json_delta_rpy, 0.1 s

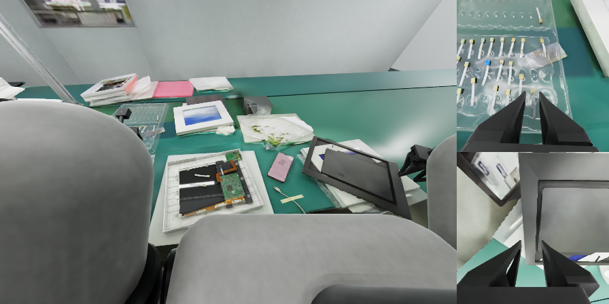R 301 -519 87, 2 -1 -100, 54 84 0, 35. L 534 476 41, 64 5 -77, 7 -100 0, 23. Base. Camera 62 60 447, 69 0 -72, 0 -100 0

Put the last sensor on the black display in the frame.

{"left": {"position": {"x": 0.6, "y": 0.4, "z": -1.7}, "grip": 0.27}}
